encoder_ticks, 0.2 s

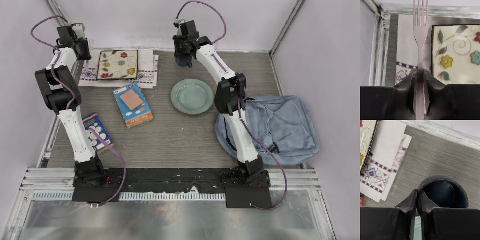R joints 26 145 142 -36 -4 8, 583 -13 134, 67 39 -63, 39 -91 -15, 7. L joints 15 133 112 -18 8 7, 601 447 102, 78 7 -62, 8 -100 -1, 10. Camera -184 -14 863, 47 -2 -88, 0 -100 2
2340,3698,3666,1636,2006,2139,7,2224,3557,3326,1840,2139,2129,10

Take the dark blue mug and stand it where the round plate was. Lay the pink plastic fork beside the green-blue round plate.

2340,3698,3666,1635,2006,2139,0,2224,3566,3324,1839,2140,2131,0
